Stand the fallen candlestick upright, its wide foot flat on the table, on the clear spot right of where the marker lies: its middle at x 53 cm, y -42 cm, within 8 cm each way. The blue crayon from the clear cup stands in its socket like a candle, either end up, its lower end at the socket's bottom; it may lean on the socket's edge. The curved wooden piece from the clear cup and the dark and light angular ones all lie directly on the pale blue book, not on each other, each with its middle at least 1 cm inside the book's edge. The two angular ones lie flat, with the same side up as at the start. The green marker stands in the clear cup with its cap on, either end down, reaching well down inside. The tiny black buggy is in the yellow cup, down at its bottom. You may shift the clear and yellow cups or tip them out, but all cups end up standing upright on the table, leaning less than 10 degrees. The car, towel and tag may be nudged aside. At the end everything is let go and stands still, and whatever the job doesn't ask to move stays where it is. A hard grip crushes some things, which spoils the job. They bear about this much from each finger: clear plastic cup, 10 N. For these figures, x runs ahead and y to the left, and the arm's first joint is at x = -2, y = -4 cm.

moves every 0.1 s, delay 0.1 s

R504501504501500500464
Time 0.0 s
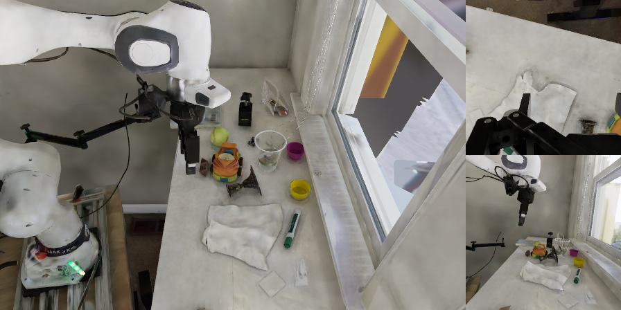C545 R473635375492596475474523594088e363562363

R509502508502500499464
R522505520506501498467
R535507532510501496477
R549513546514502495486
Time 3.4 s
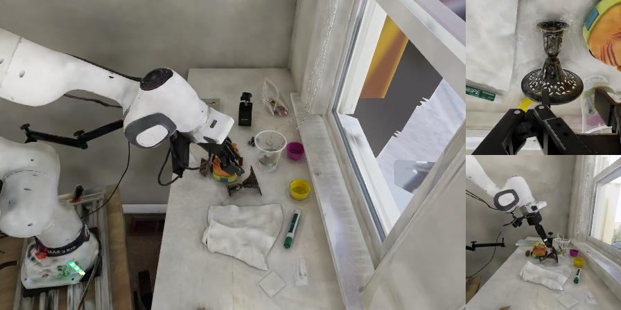C545 R504660394556581513482497598052e370561363

R503546491498499488500
R515540496497498495500
R519531500497498498500
R519524501497498499500
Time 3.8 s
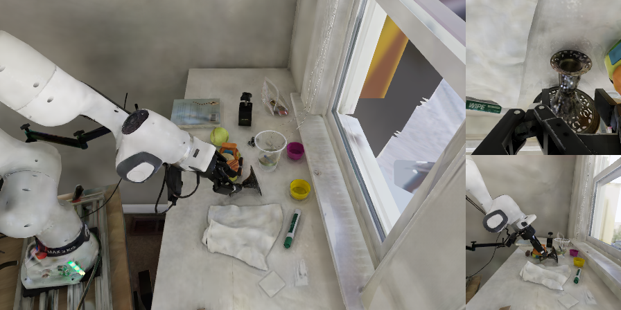C545 R505672392564575513482498598052e379560366

R514515501497498500500
R509508500498498500500
R505503499
R502500499
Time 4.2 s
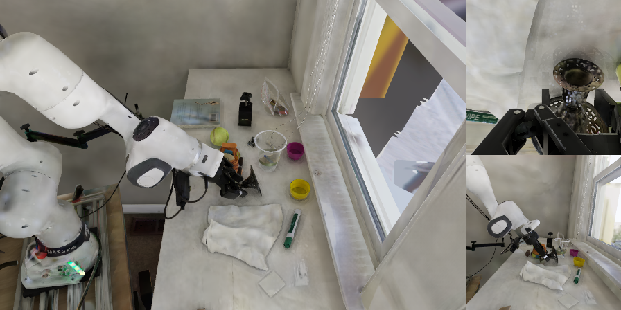C545 R509676393564576513482498598052e387560368

hold
hold
hold
R499500498
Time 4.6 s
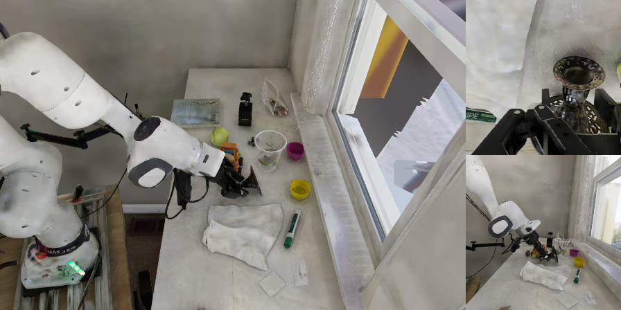C545 R509676393564575513481499598052e388561368

R499501498
R499501499
hold
hold
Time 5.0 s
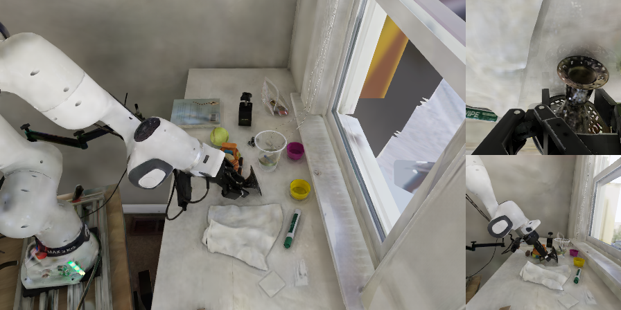C545 R509676392564575513481500598052e388561368

R498501501
R498501501
hold
hold
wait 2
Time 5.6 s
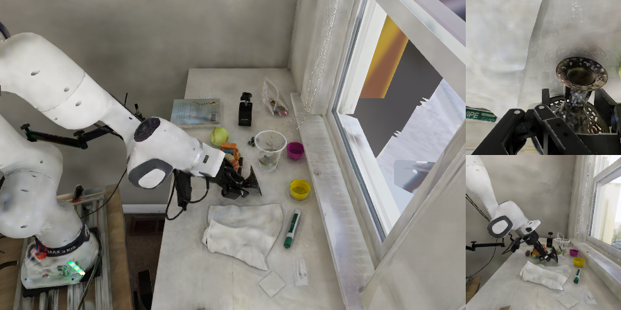C545 R509676393564575513480500598052e388561368

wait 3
R500499500500500500460
R500499500500500500460
R500499500500500500460
R500499500500500500461
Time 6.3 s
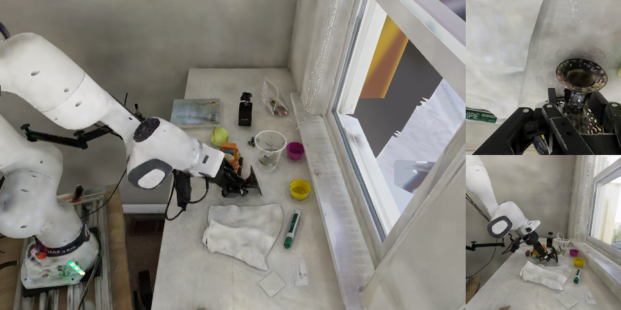C545 R509676393564575513480500598030e388561368

R500499500500500500470
R500499500500500500477
R500492500500500500477
R500484500500500500477
R500463499
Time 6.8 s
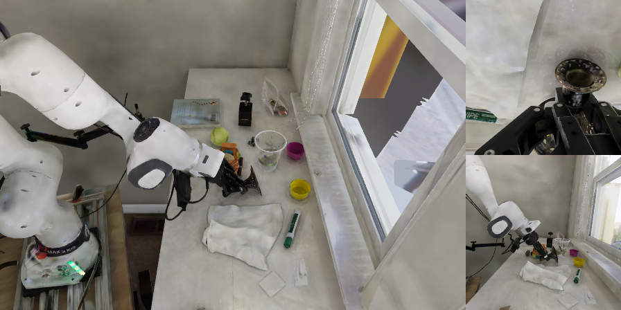C545 R509675393565575513481500598023e386560368

R500445498498499501490
R498434490492496504490
R494429484486493506490
R490436467474485511490
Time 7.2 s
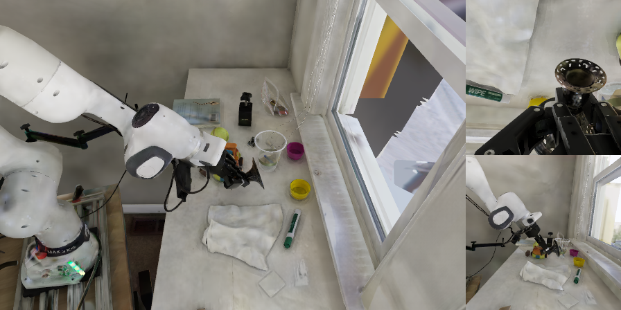C545 R510662391563577510479505598023e375561366

R487444452464479516490
R494454430455469521490
R503461417450462526490
R517471408450456529490
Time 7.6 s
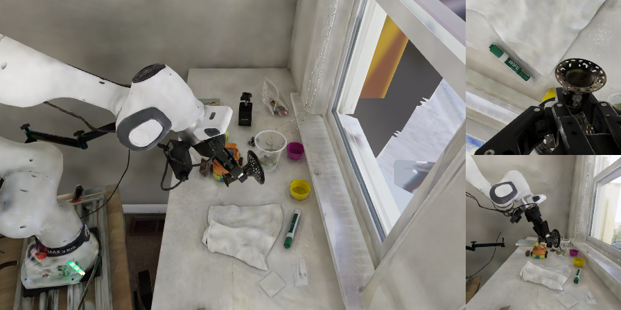C545 R506647374550586490452537580023e364562363

R528481405450453531490
R539493405451453533490
R547503407450453534490
R553512411448458536490
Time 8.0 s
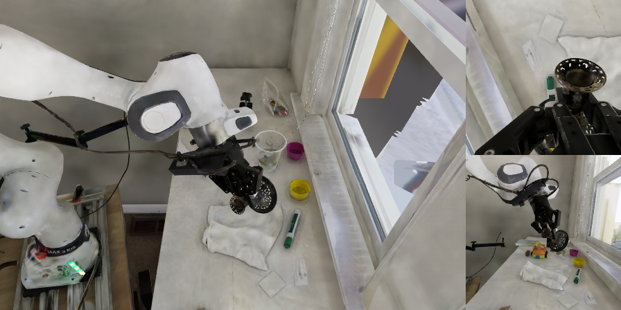C545 R512642350539586467419549533023e371561363

R558517414446462537490
R561522422447472534490
R564526429449479530490
R564530440457488520490
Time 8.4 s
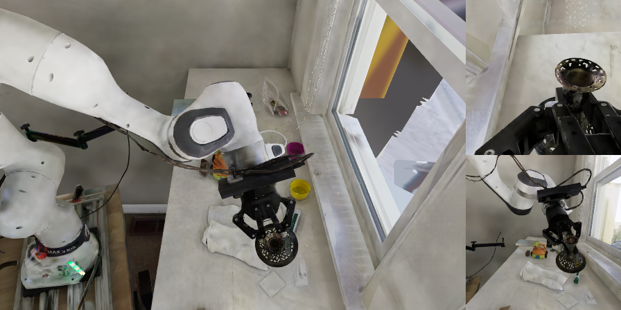C545 R525647325532569435405524479023e393562365

R563532448464494512490
R551537463475498506490
R539541475483500502490
R526535486490501501490
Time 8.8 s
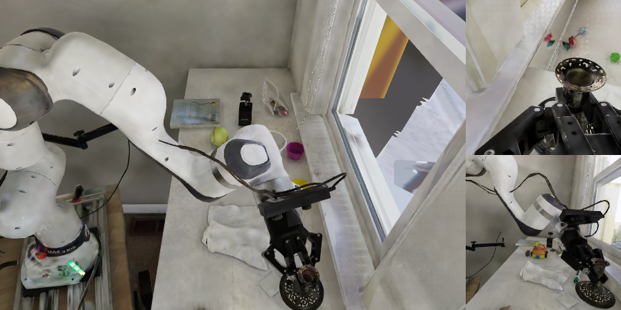C545 R541660310531546417406501466023e417569366

R517527492494501500490
R512513496496501499490
R509502497497501499490
R508496497497501499490
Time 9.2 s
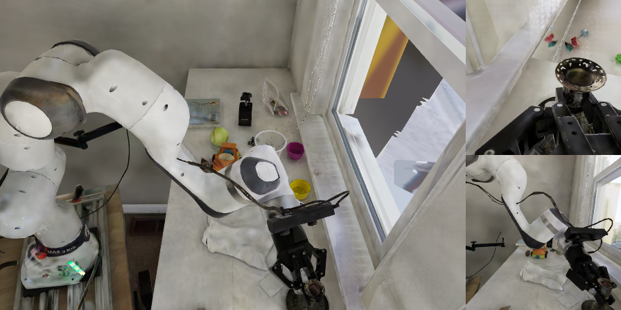C545 R543668309531543415406500466023e425573367

R507494497
R506495497
R505496498
R505497499
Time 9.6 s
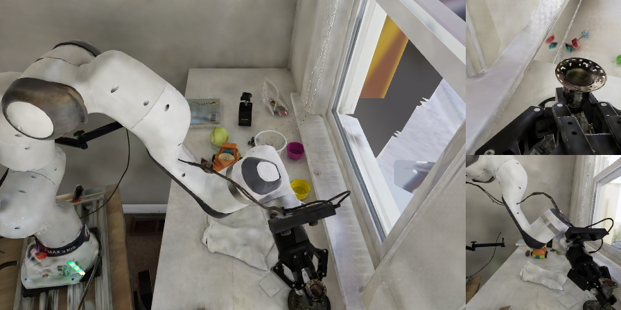C545 R544667308531542415406501466023e426573367

R504499500
R503499501
hold
hold
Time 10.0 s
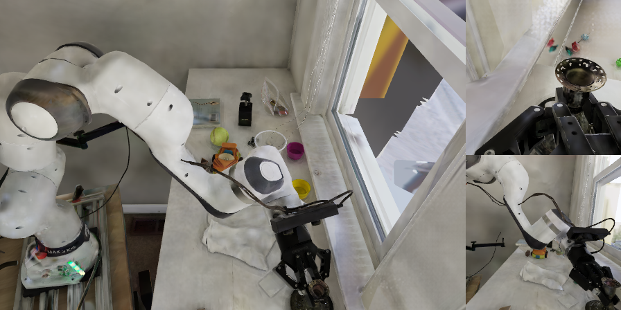C545 R545667308531541414406500467023e427574367

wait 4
R499503500
R499506500
R499506500
R499509500
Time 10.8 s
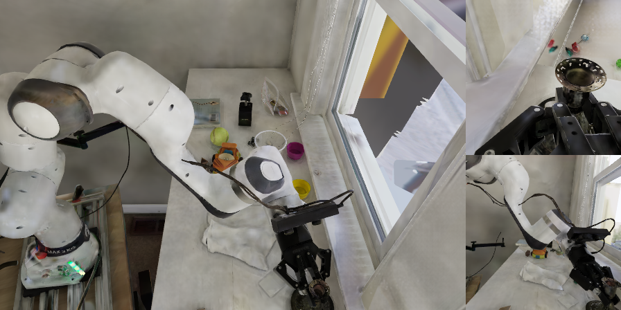C545 R545667308530541414406500467023e427574367

R499510500
R499510500
R499511501
R500511501
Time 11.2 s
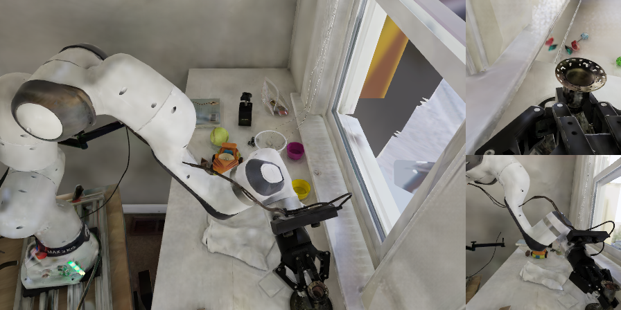C545 R545670308530541414406500467023e428575367

R500509501
R500507501
R500507501
R500507501
R500507501
R499507501
R500500500
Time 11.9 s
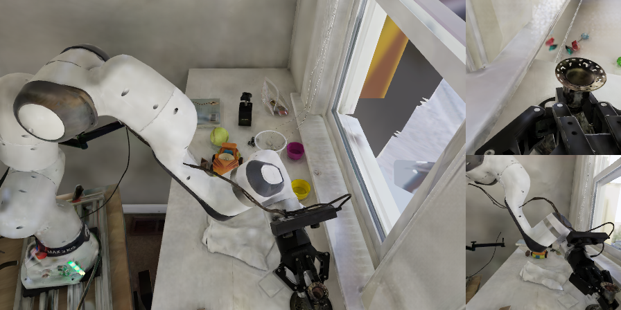C545 R545670308531540414406500467023e428575368

R500500500500500500490
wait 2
R500500500500500500528
R500500500500500500528
R500500500500500500528
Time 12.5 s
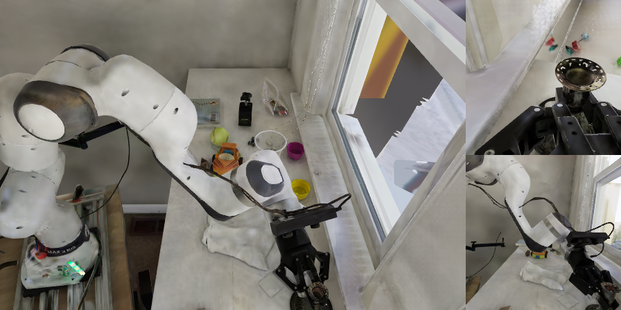C545 R545670308530540414406500467031e429575368

R500499500500500500519
R499493505500500500510
R497488511
R492478526
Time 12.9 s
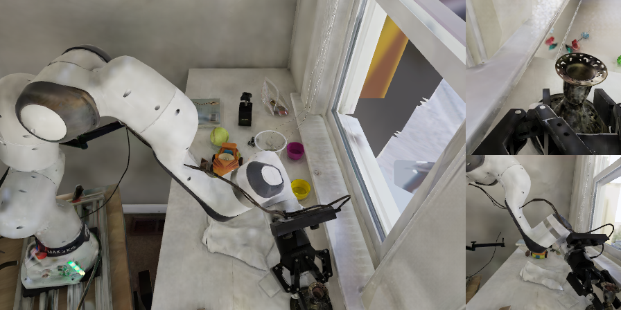C545 R545671309531540414406500466050e428575368

R486467539
R480453543
R475443543
R466448527508502502495
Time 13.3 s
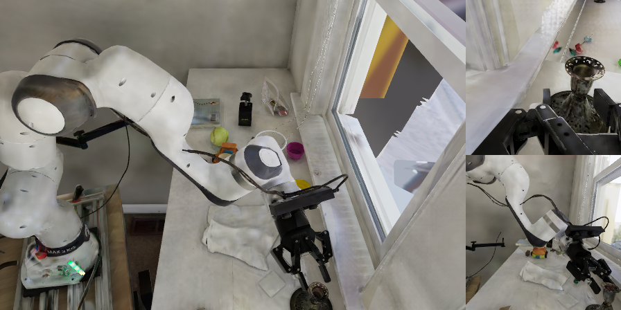C545 R545661320532538413406502466050e423572370

R458457512514503503495
R443474494523505503500
R433486485531505503500
R420500478541507502500
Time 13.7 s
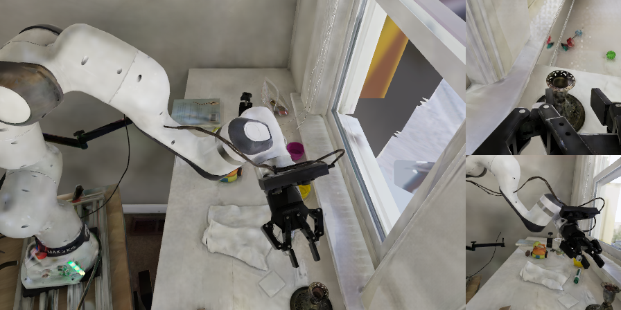C545 R535651321526552419404506473045e410566368

R410506474548509501500
R404512475551511501500
R404516478552512501500
R411522484549511502500
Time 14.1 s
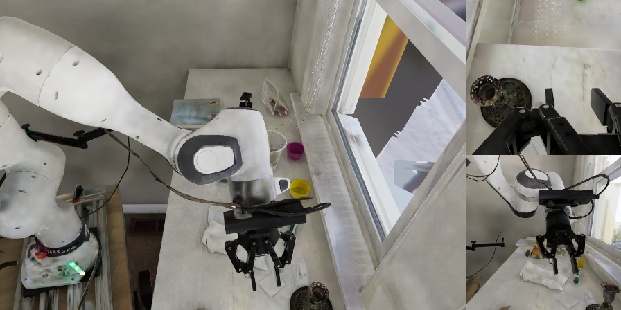C545 R510655309512585449401510494045e393561361

R419526488545511502500
R433528493537509503500
R445527497531507504500
R463520503523504503500
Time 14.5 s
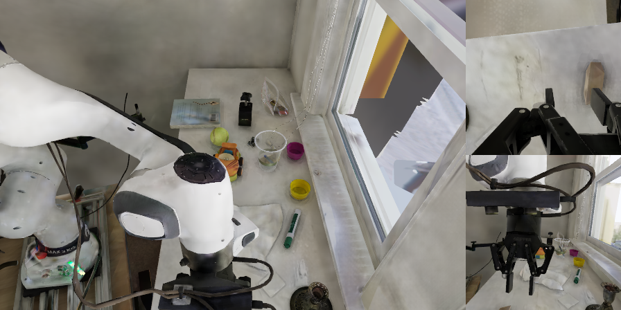C545 R488663301502599486401504511045e383561357

R476514505517502502500
R488507506511500501500
R495503507507498500500
R498499506505498499500
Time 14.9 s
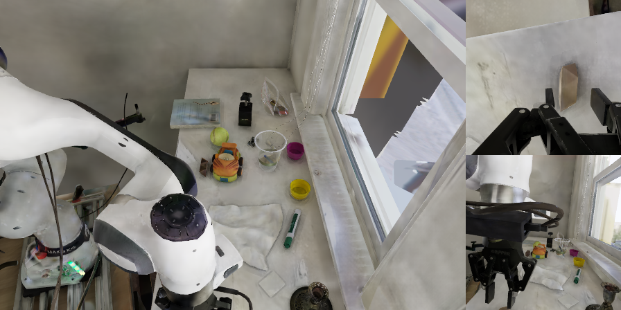C545 R482668300499600497401500516045e383561355

R499497506504497499500
R499496506504497499500
R499496505504497499500
R499496504503498499500
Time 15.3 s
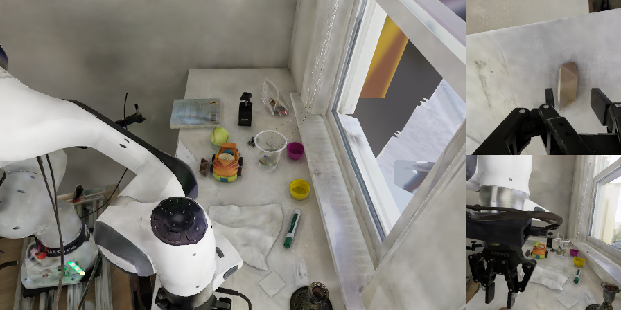C545 R482668301499600499401499514045e383561355

R499496501
R499496500
R500497501
R500498502
